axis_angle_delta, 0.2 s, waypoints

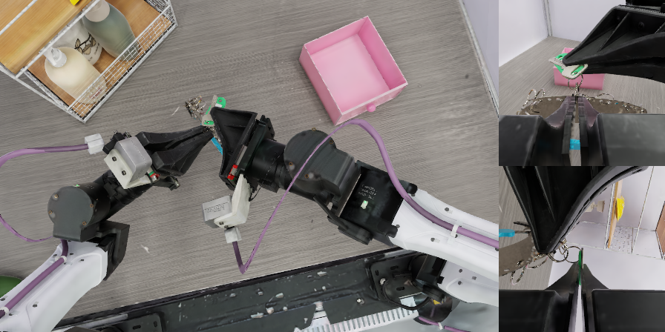R 315 17 244, 56 78 -28, 23 18 96, 4. L 306 46 214, 38 -91 17, -93 -38 2, 2. Camera 141 5 764, 18 -4 -98, -22 -98 0

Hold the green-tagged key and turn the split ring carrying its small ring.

right position: 0.1 0.4 -0.2; rotation: -0.66 0.33 0.68 4.6; gripper: 0.0
left position: 0.0 0.0 0.2; rotation: 0.92 0.32 -0.23 11.1; gripper: 0.0
